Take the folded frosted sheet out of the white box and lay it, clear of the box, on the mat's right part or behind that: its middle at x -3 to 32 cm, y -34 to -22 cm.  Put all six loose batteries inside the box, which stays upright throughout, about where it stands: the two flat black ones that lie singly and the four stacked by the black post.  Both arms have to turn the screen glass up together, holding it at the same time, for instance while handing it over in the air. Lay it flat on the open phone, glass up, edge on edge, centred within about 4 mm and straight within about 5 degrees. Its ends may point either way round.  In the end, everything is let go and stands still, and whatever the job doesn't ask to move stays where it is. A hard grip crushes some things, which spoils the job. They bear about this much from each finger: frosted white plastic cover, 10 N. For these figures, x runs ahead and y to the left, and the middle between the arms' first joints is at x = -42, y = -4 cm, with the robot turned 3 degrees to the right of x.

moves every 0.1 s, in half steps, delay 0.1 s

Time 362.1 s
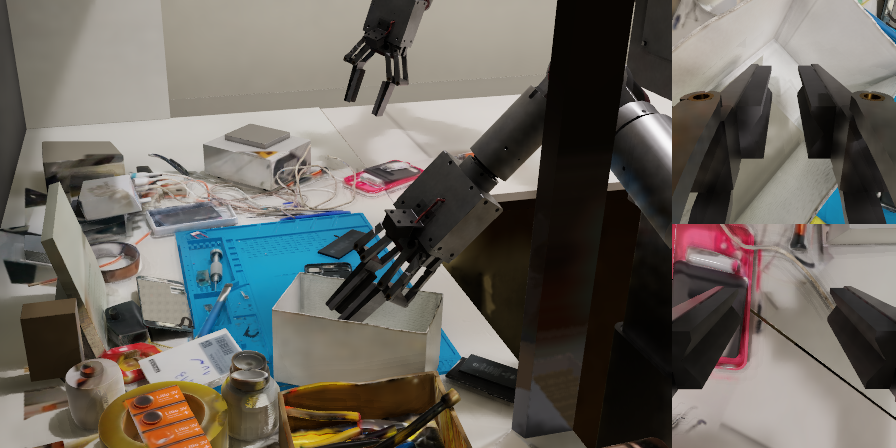C525 R506611617469595496423478559050e533567669 L496621456434575497463472588015e582585411

L507504489467538500500e509506490
L508502492467538500500e509506488
L509502490467536500500e509506490
L508502492467536500500e509506490
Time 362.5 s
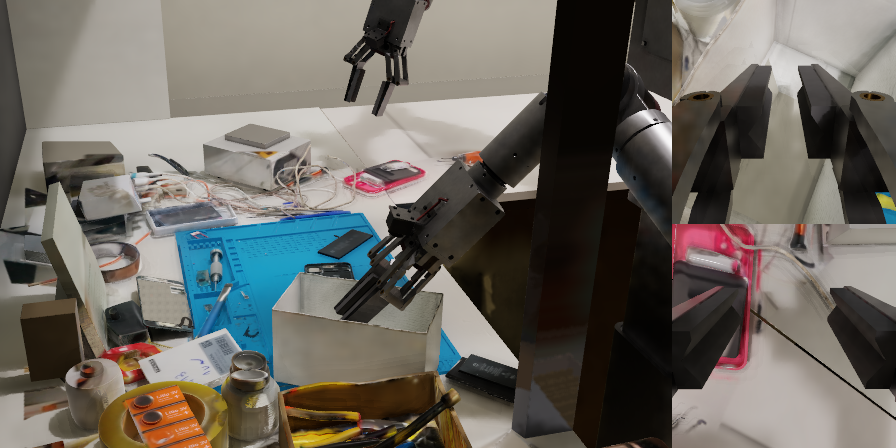C525 R506611617469595496423478559050e533567669 L498622455433574497491496600015e583586409

L508504492467536500500e509508490
L506502491469534500500e509506488
L506502493471532501500e509506488
L506502493473530501500e509506490
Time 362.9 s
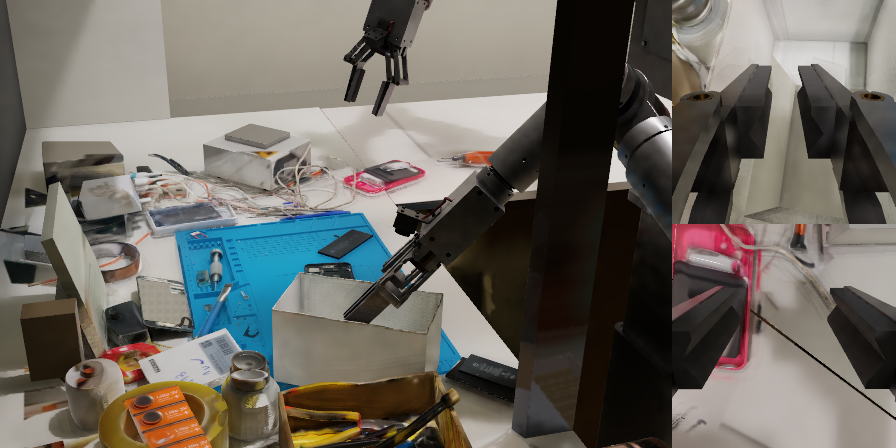C525 R506611617469595496423478559050e533567669 L499622453432574497518521596015e585587407

L508502494477526500500e508506492
L505502495480522499500e506504493
L505502497482520499500e505504495
L503500497485516500500e506504493
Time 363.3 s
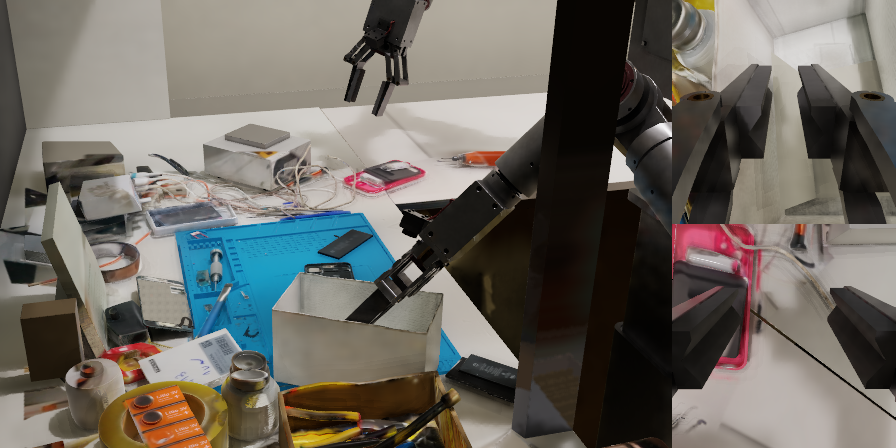C525 R506611617469595496423478559050e533567669 L500622452432573497536537586015e586588405

L503502497489512501500e503502495
L502500499494506500500e503502497
Le500500498
hold
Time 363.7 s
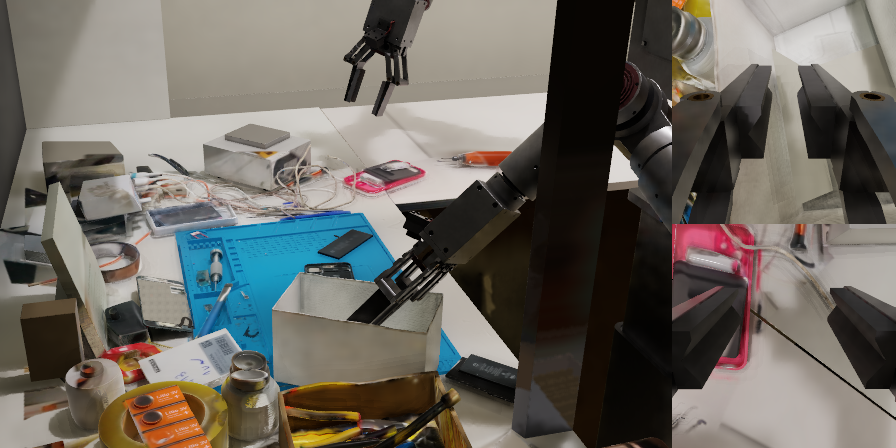C525 R506611617469595496423478559050e534567669 L501622451431573497541543580015e587589405

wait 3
R501502502e503498505
R505502505497502497500e514494518
R509500513493506494500e526484535
R509498521491508494500e539470551
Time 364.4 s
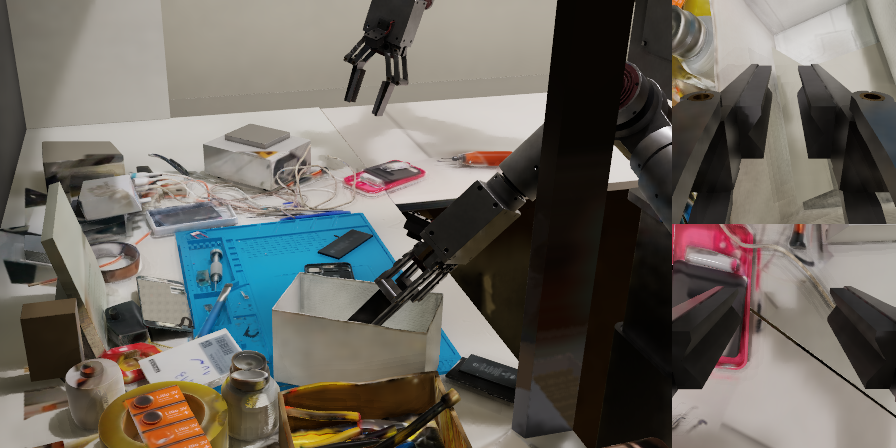C525 R507611618470595494424480561050e537564673 L501622451431573497541543580015e587589405

R510492527491508494500e547456559
R507484529491510494500e550438564
R502474525491510496500e550420562
R495462519492508498500e548404555
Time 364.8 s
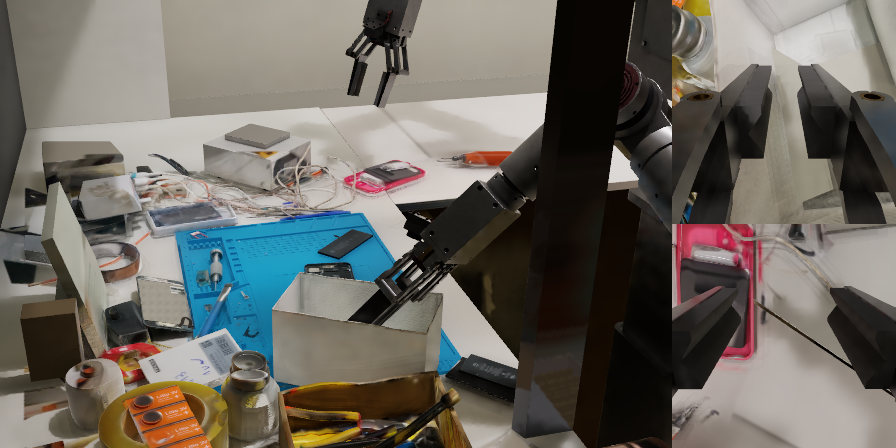C525 R507608622473595488426487567050e545556683 L501622451431573497541543580015e587589405

R492454508494506500500e539390543
R483446494493504502500e530382528
R477440476493500504500e519378513
R481448460494496500500e501386494
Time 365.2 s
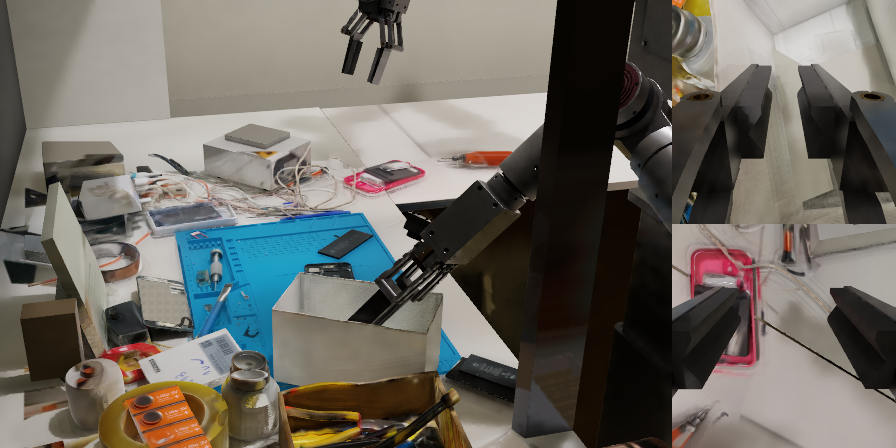C525 R504595619470594481429491570050e552531691 L501622451431573497541543580015e587589405

R486456443494492499500e488394481
R488462433494490499500e481404470
R493470430494490499500e475418467
R496478433494490499500e475436467
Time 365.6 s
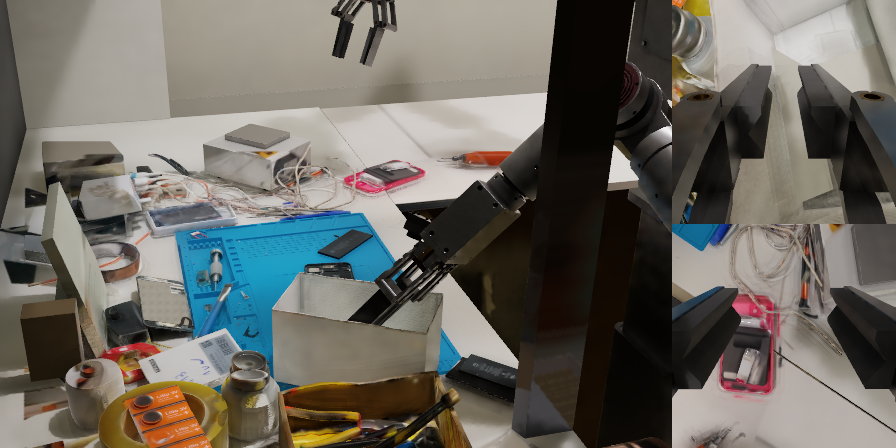C525 R501587607471592475425495566050e550514688 L501622451431573497541543580015e587589405

R499488446496492499500e478456472
R502496468e484474482
R501500488e494490492
hold
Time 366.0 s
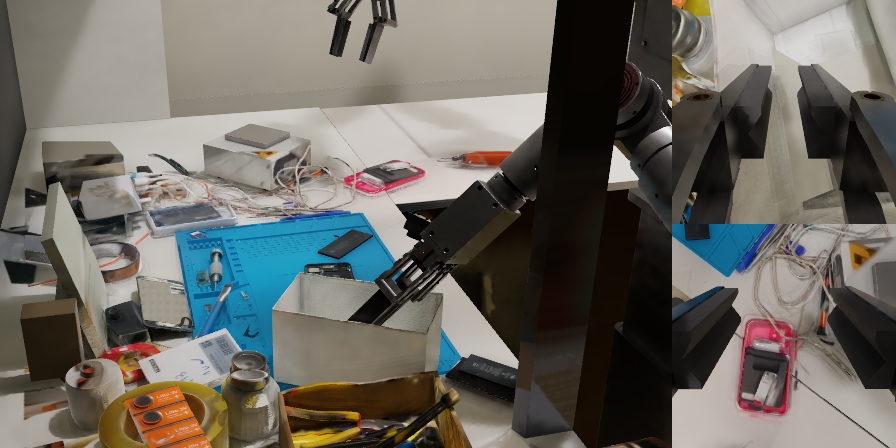C525 R500584598473592471422497562050e547505683 L501622451431573497541543580015e587589405

hold
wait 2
R496498501e497498497
R481496503504502499500e489482485
R461494507511506499500e477462467
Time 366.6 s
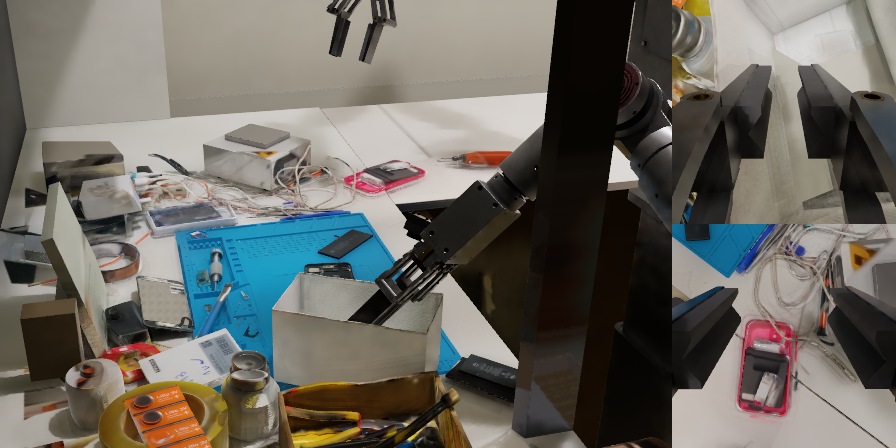C525 R498584598473592472423496563050e545503680 L501622451431573497541543580015e587589405

R445494507516506500500e464448446
R435496496519506499500e453442426
R429502480521506497500e438444402
R430516458523502498500e427456381
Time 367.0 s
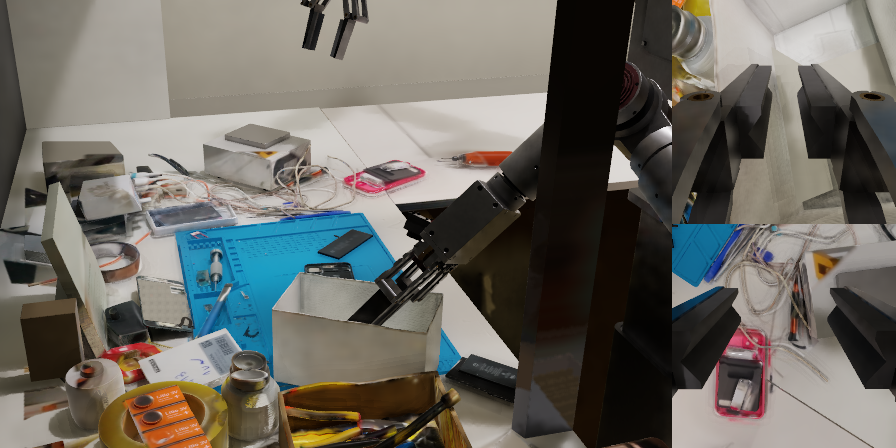C525 R487582598472595483426490566050e538495669 L501622452431573497541543580015e587589405

R439534431522498495500e422474361
R454554406520494493500e419498346
R473578384517492490500e424524336
R500600370514490487500e434550337
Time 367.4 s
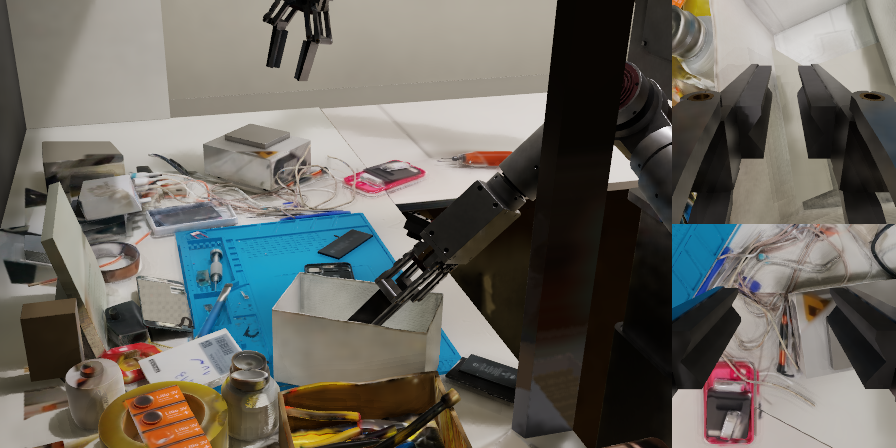C525 R474589582475597496425484564050e523491642 L501622452431573497541543580015e587589405

R528618365511490482500e447574342
R554628365507490479500e463588352
R575628374503490478500e481594371
R585616393503492480500e494590391
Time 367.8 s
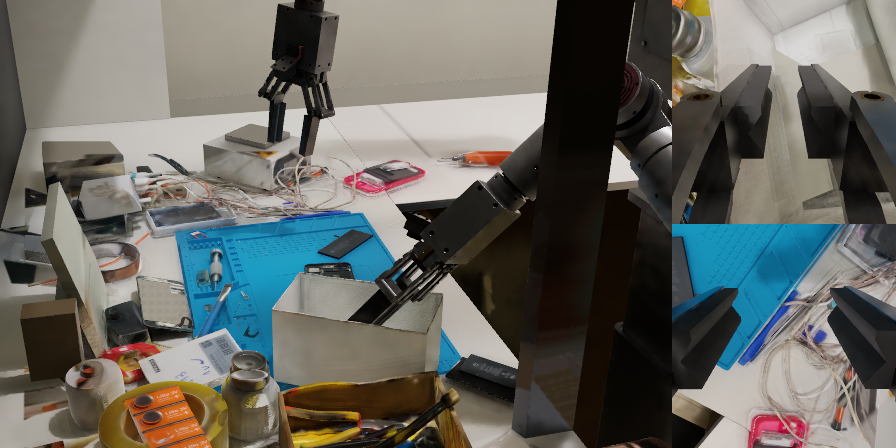C525 R479611554487599500420489559050e513505612 L501622452431573497541543580015e587589405

R583598416502494482500e503578414
R571576438500496485500e507560438
R546546464500498490500e506536467
R520518486e503516486
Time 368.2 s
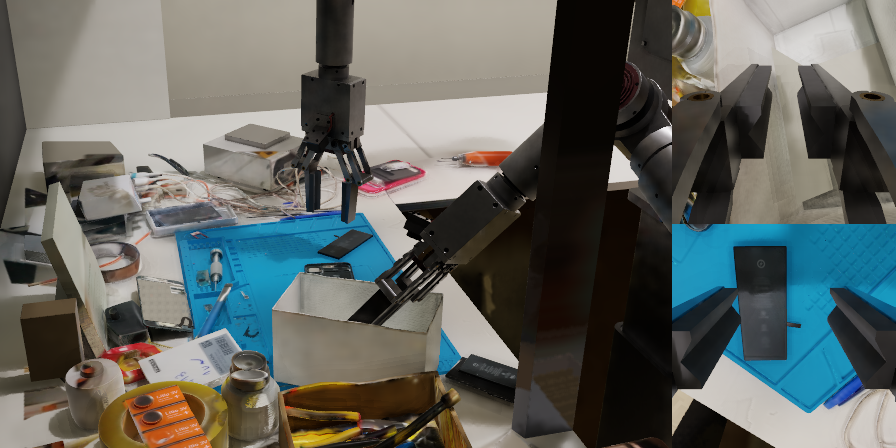C525 R494630537499600500417499556050e513519595 L501622452431573497541543580015e587589405

R507504498
hold
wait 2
R500518494e501512494
R497554487e502536482
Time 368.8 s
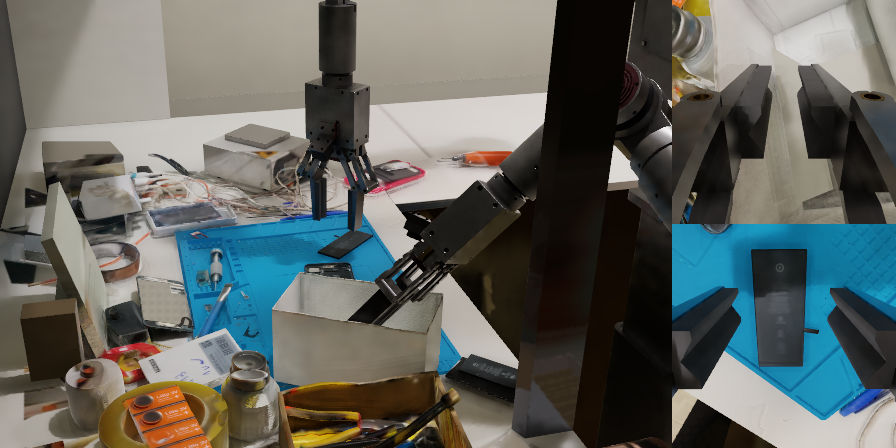C525 R495631537500600500417500556050e514521593 L501622452431573497541543580015e587589405

R501564488e505544481
R505536495e502524490
R502510499
hold
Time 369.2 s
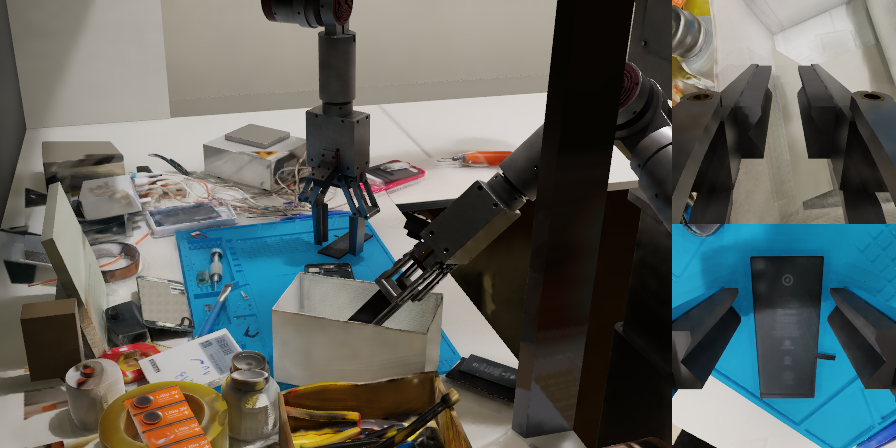C525 R495639535500600501417500556050e514527590 L501622452431573497541543580015e587589405

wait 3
R500502500
hold
R500502500
R500504500
hold
hold
R500502500
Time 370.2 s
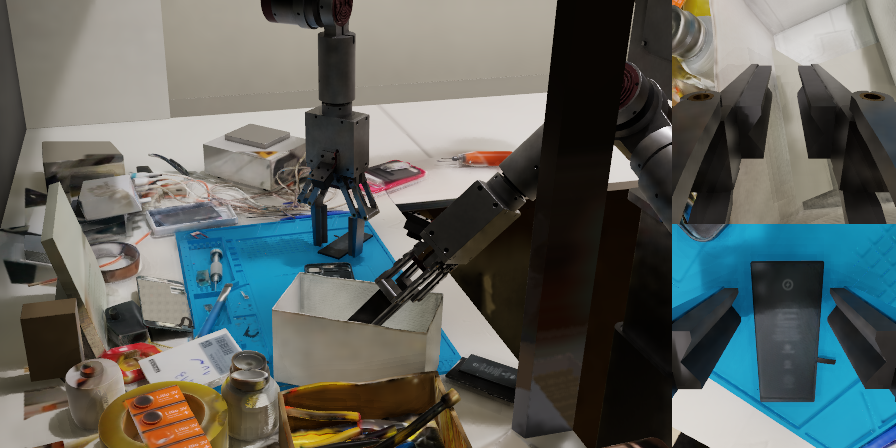C525 R495640535500600500417500556050e515527590 L501622452431573497541543580015e587589405

R500504500
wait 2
R500502500
R500504500
hold
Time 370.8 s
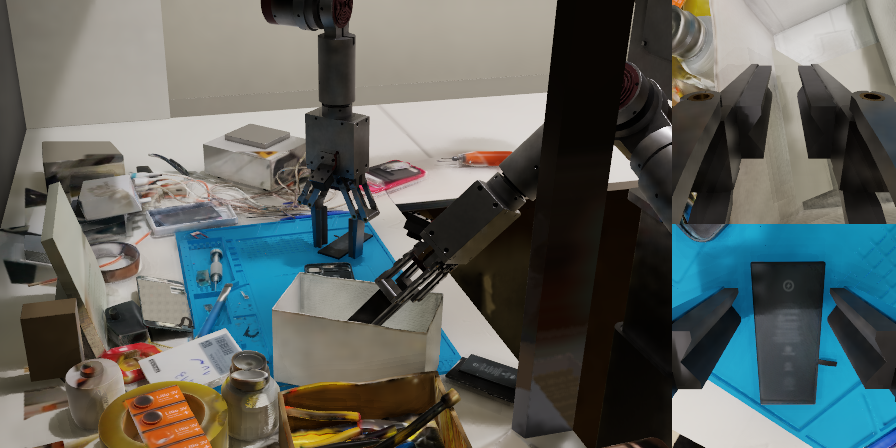C525 R495640535500600500417500556050e515528590 L501622452431573497541543580015e587589405

R500502500
R500502500
R500504500
R500500500
hold
hold
R500498500
R500496502
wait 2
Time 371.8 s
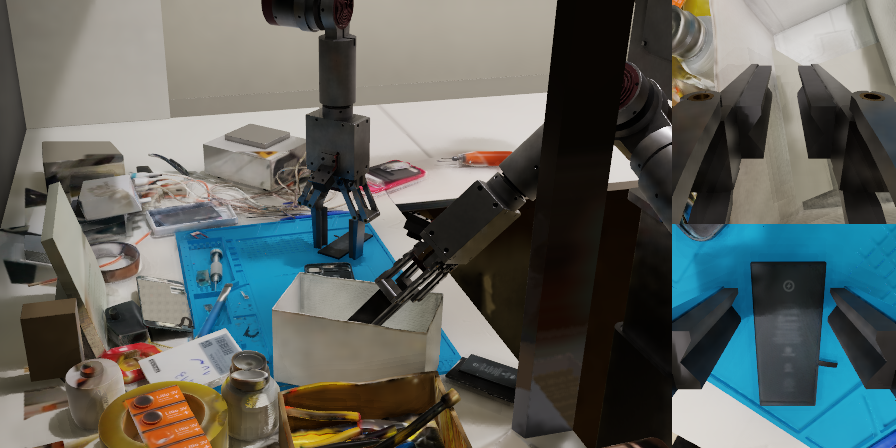C525 R496641535500600501417500555050e515528590 L501622452431573497541543580015e587589405

hold
R500500500500500500494
R500500500500500500494
R502500500500500500489
R500500500500500500491
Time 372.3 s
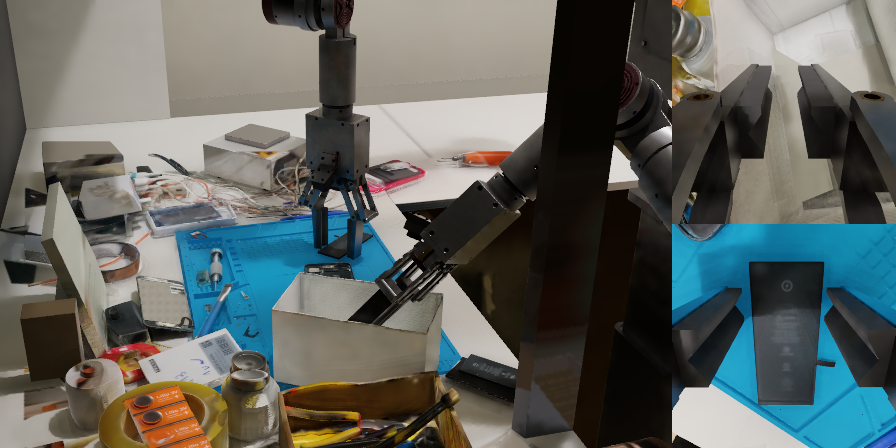C525 R495640535500600501416499555044e515528590 L501622452431573497541543580015e587589405

R500500500500500500489
R500500500500500500490
R500500500500500500492
R500500500500500500494
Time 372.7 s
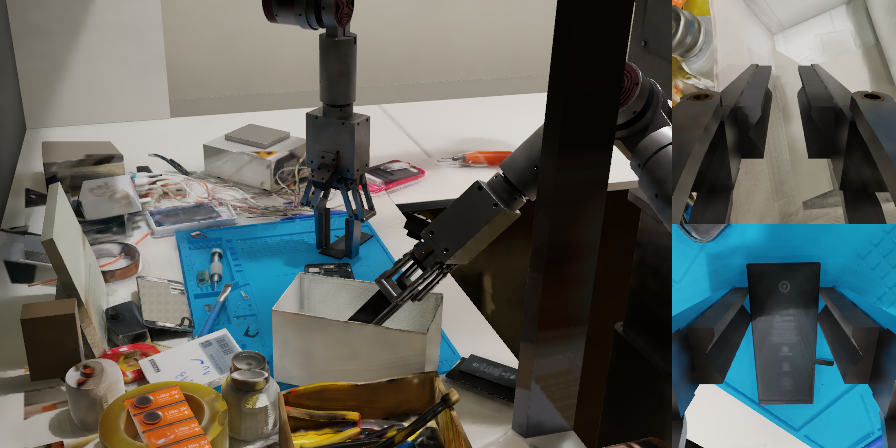C525 R495640535500600501417499555038e515527590 L501622452431573497541543580015e587589405

R500500500500500500494
R500500500500500500504
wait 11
R499458504
R499416506
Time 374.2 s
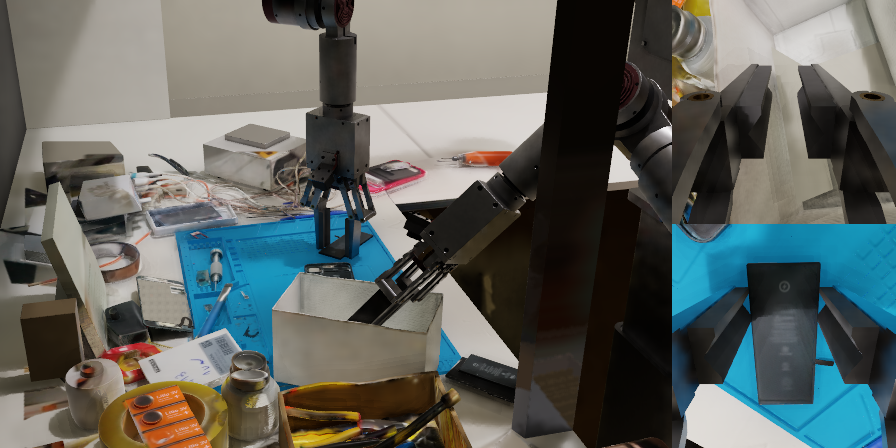C525 R496638535500600501416500554038e514524592 L501622452431573497541543580015e587589405

R486404521495498503500
R480412540490496506500
R476444539492498506500
R480472530495498505500
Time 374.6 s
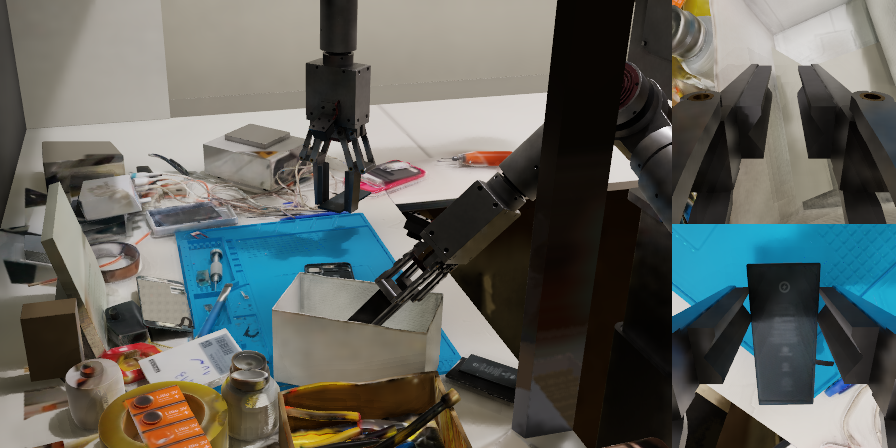C525 R494623541498600498415500553038e513515600 L501622452431573497541543580015e587589405

R487486528495498503500
R490488524493498502500
R487488526493500502500
R489488526495498503500
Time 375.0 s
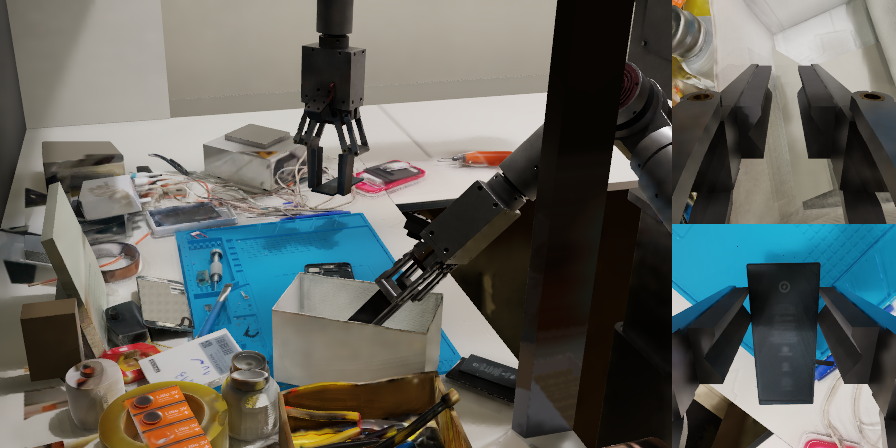C525 R492620546497600493415500552038e511511610 L501622452431573497541543580015e587589405

R489488526495498503500
R487488526495498503500
R487490526495498505500
R489490526495498505500
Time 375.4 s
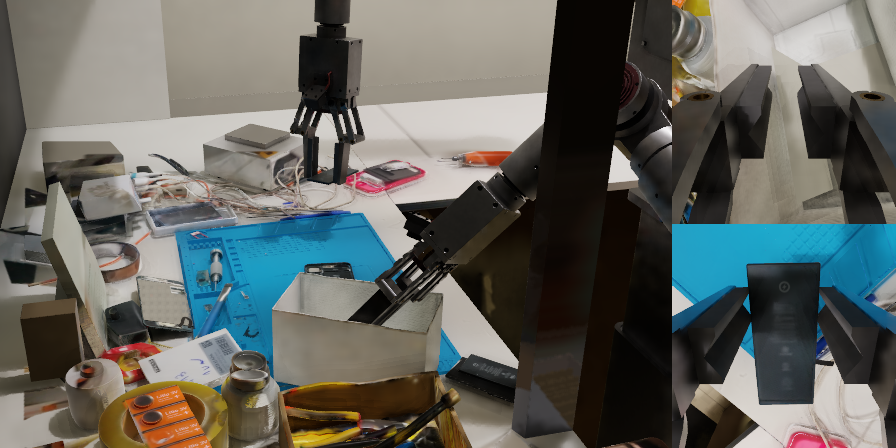C525 R490618551495599490413501550038e511508618 L501622452431573497541543580015e587589405

R489490526493498502500
R487490528493498502500
R487492528495498503500
R489492526495498503500
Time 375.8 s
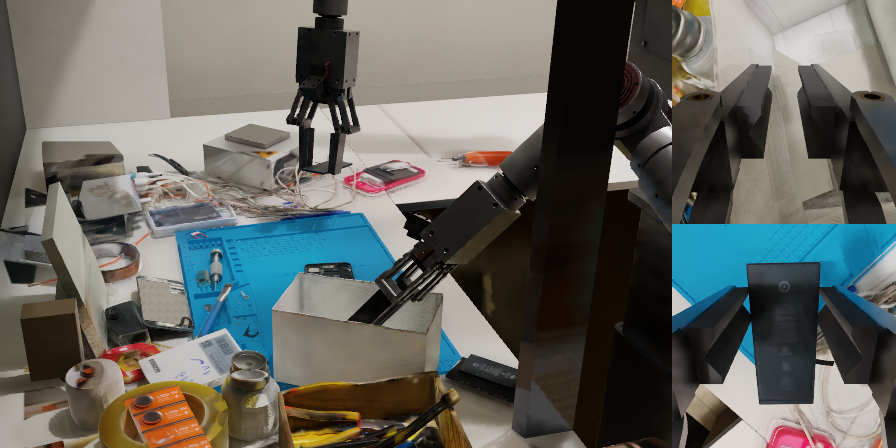C525 R488616556493599485412501548038e512507627 L501622452431573497541543580015e587589405

R489492526495498503500
R489490528495498505500
R489490528493498504500
R487490528493498502500
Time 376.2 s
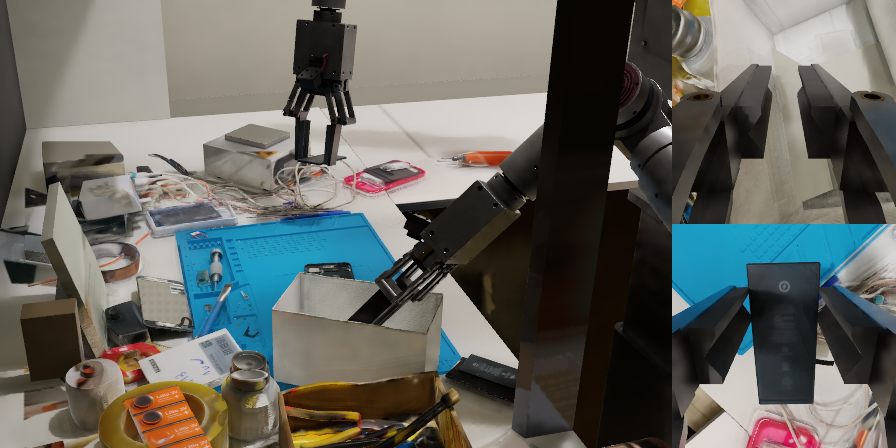C525 R486615562491598482411500546038e513506635 L501622452431573497541543580015e587589405

R489492526495500503500
R490492524495500503500
R490492524495498503500
R494494517
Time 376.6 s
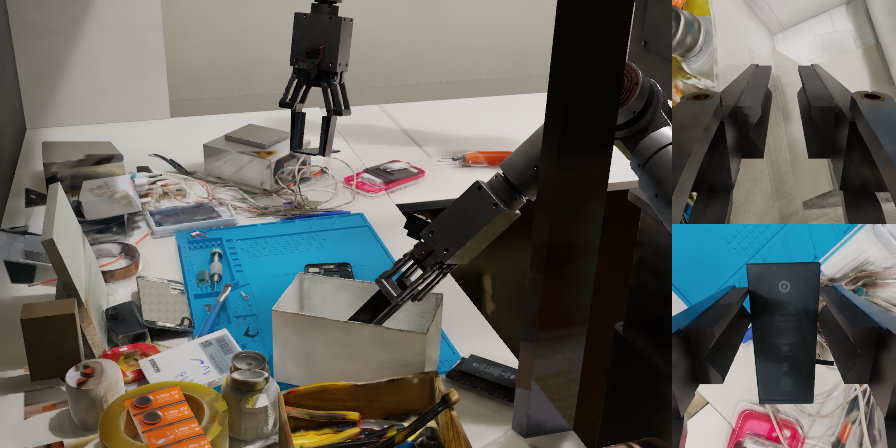C525 R484613567489597478411500545038e515506643 L501622452431573497541543580015e587589405

R494494515496500501500
R494494517
R492494516498500501500
R493496513497498503500
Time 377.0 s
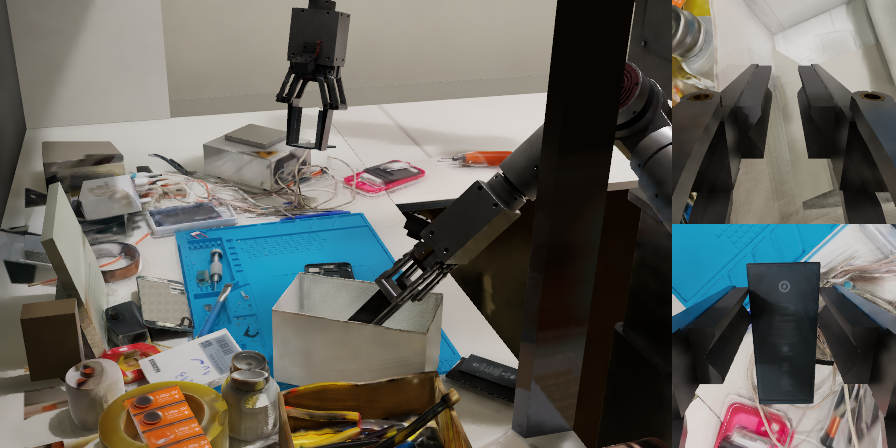C525 R483612570488596476410500544038e517507648 L501622452431573497541543580015e587589405

R495496513
R495496513496500501500
R495496511
R495496511498500501500
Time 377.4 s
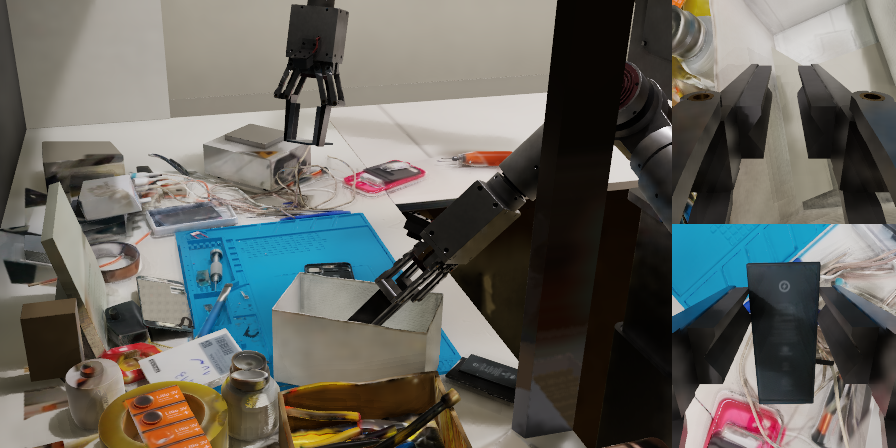C525 R481611573487595473410500543038e518507652 L501622452431573497541543580015e587589405

R498496510
R496496507
R497498505498498501500
R499498506
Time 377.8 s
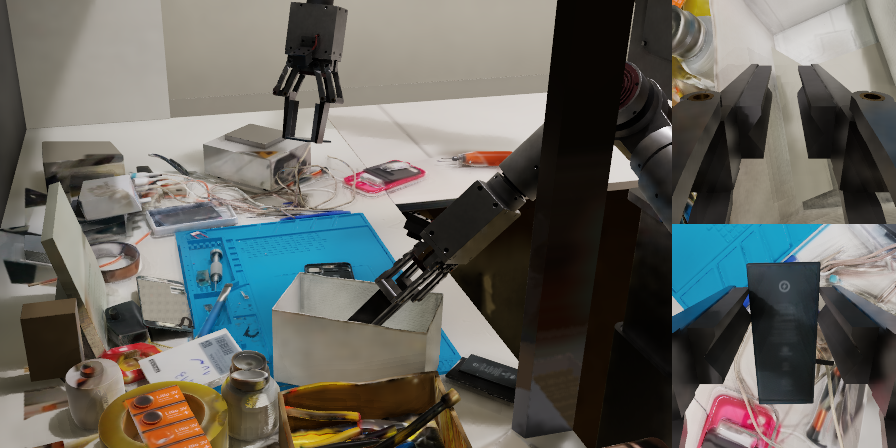C525 R481611575486595472409499542038e519507654 L501622452431573497541543580015e587589405

R498498508
R497498505
R497498503
R499498504
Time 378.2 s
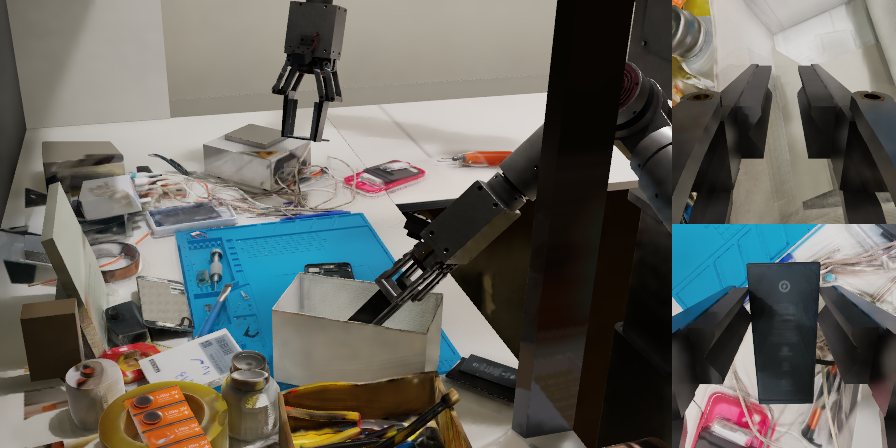C525 R481611576486595472409499542038e520508656 L501622452431573497541543580015e587589405

R499498504498500501500
R497498503
R497498505
R497498505
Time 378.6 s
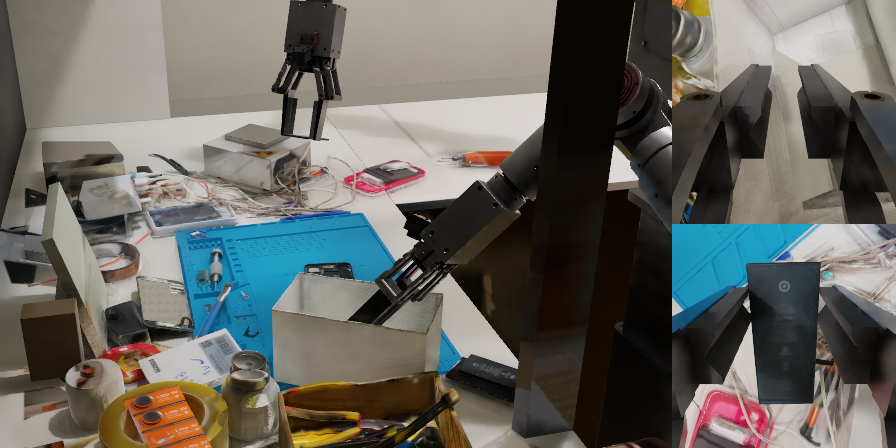C525 R480610577486595471409499542038e521508657 L501622452431573497541543580015e587589405

R499498506
R499498504498498501500
R497498503
R499498504
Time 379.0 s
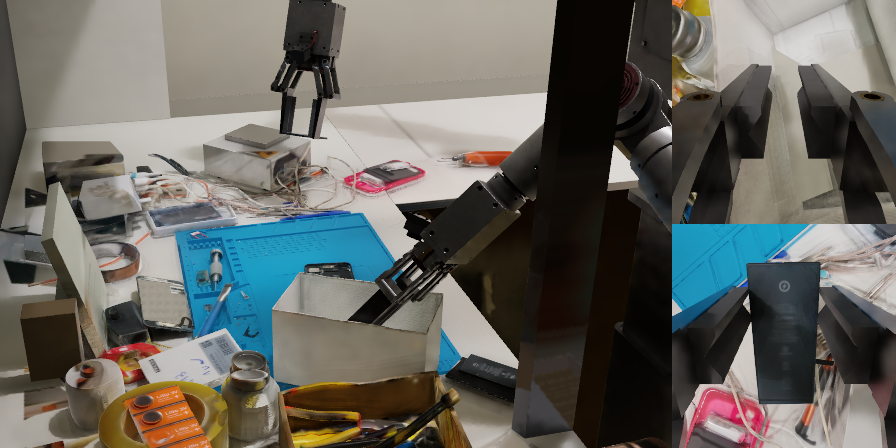C525 R480610578485594470409499541038e521508658 L501622452431573497541543580015e587589405

hold
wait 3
L499502498
L499502496
L500502494
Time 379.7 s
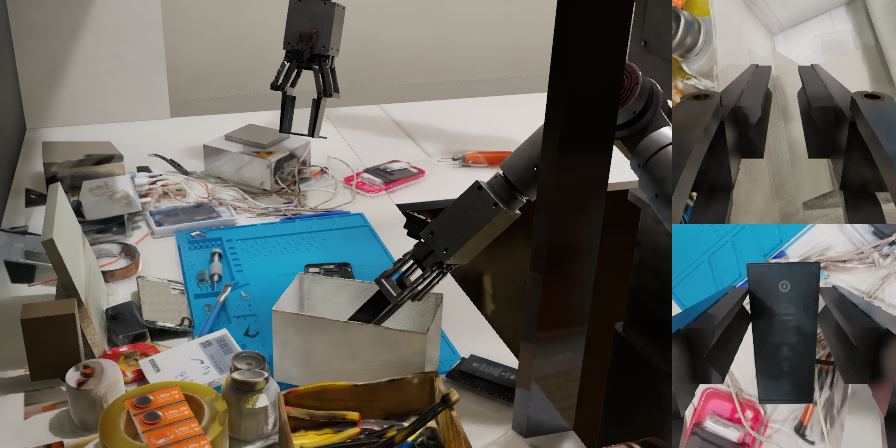C525 R480610578485594470409499541038e521508659 L501622451431572497541543580015e587589404

L500502494
L499502496
L497502495
L497502495500502500500
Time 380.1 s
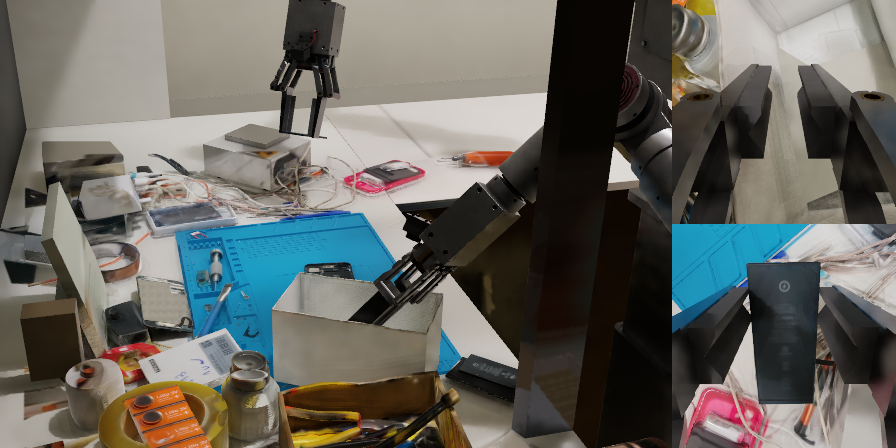C525 R480610578485594470409499541038e522508659 L500622451431572497541543580015e587589404

hold
L500502498
L500504500
L500506500
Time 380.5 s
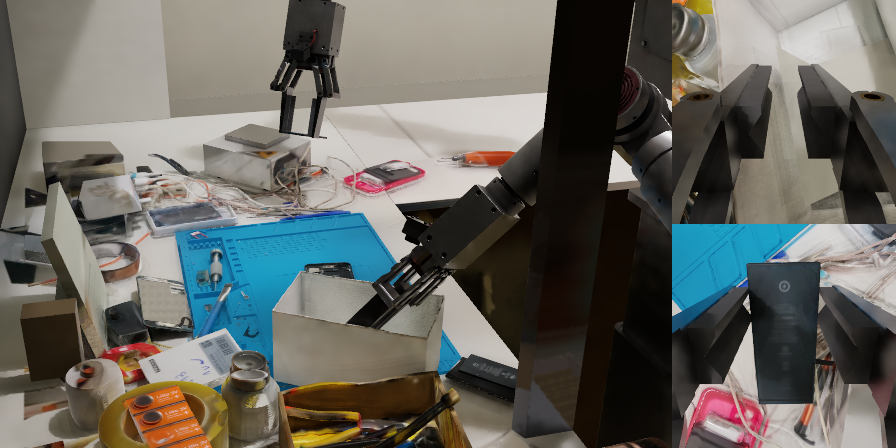C525 R480610578485594470409499541038e522508659 L500623450431572497542543580015e588589403

L500506500
L500506500
hold
L500504498
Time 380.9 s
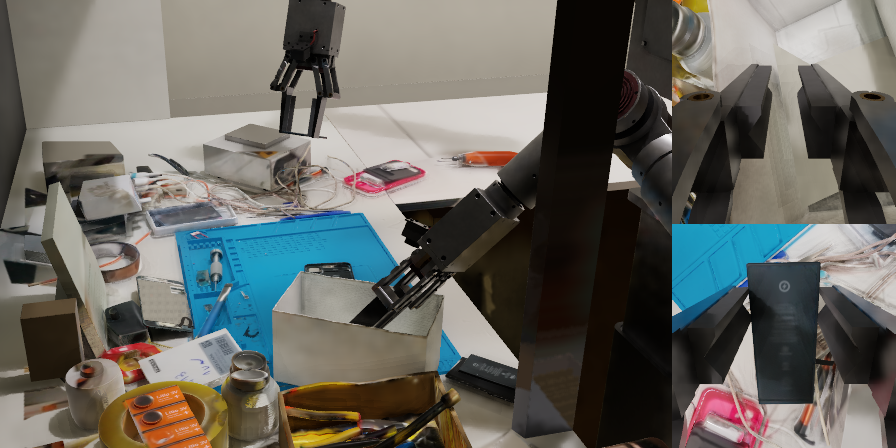C525 R480610578485594470409499541038e522508659 L500624450431572498542543580015e588589403

L500504498
L500506500
L500506500
L500506500
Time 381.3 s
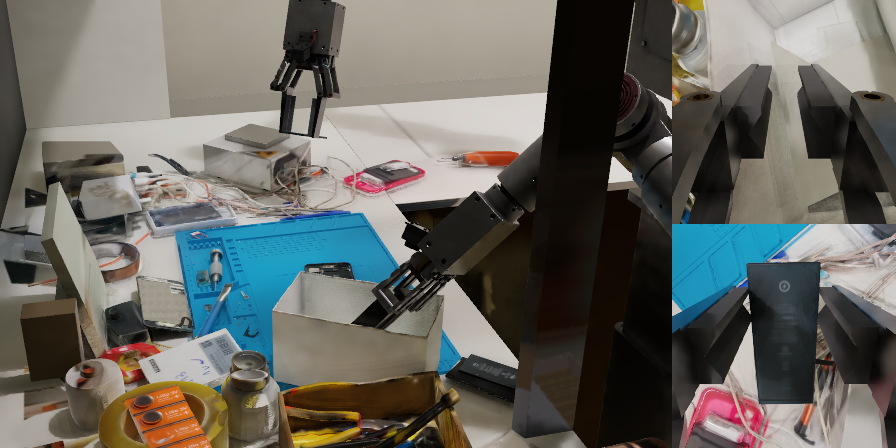C525 R480610578485594470409499541038e522508659 L500625450431572498542543580015e588589402

L502504500
L502502500510492500500
L502500500518482501500
L504500501520478501500
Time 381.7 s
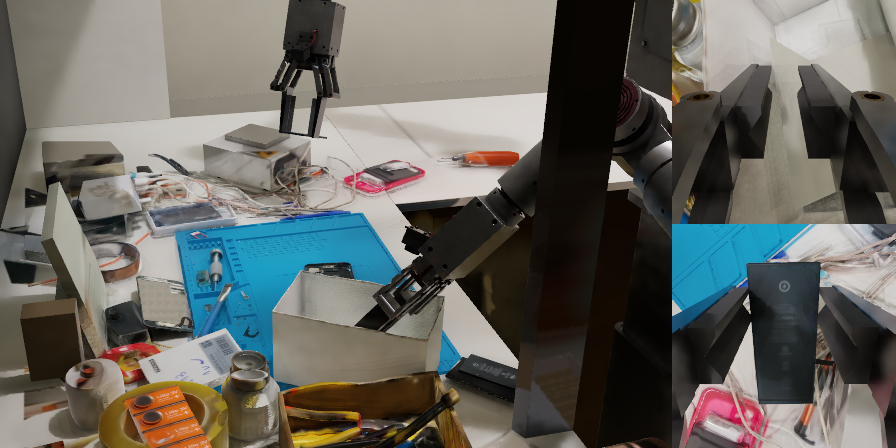C525 R480610578485594470409499541038e522508659 L500625450431572498537538585015e590590403

L503500503520480501500
L503502503519480499500
L503502503519480499500
L505500505516488500500
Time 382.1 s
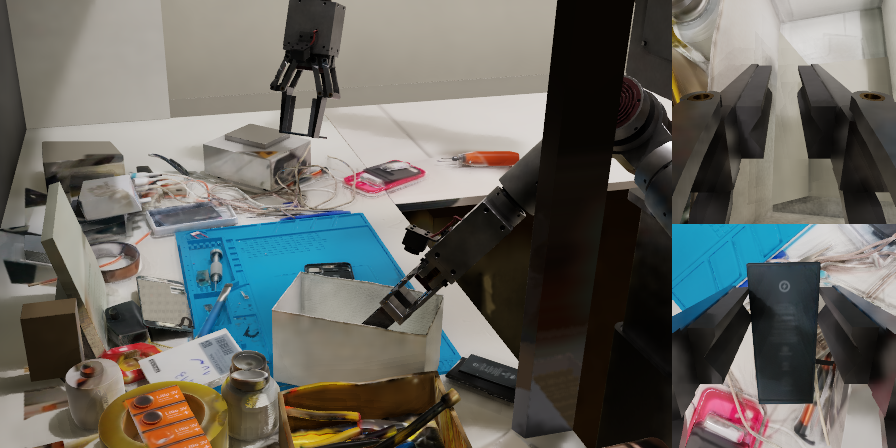C525 R480610578485594470409499541038e522508659 L501625450431573497522525594015e592592405

L505500505513496499500
L503500505511498499500
L503500505511498499500
L503500505513498497500
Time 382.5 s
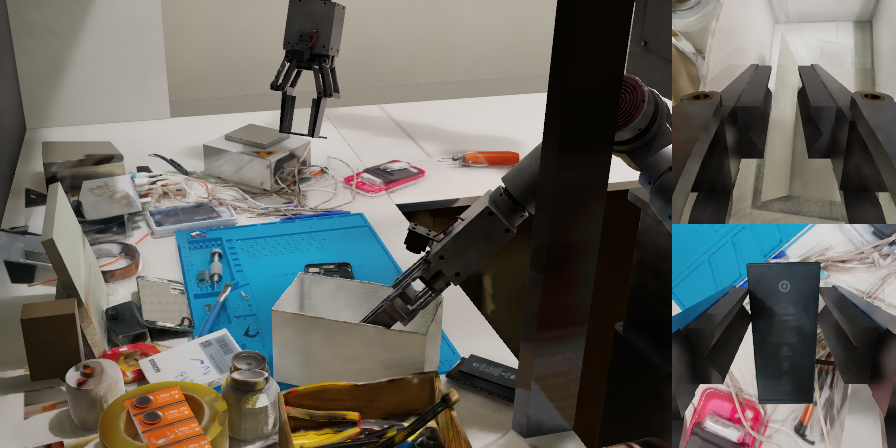C525 R480610578485594470409499541038e522508659 L501625451432573501520517596015e593594406

L501500502509498498500
hold
hold
hold
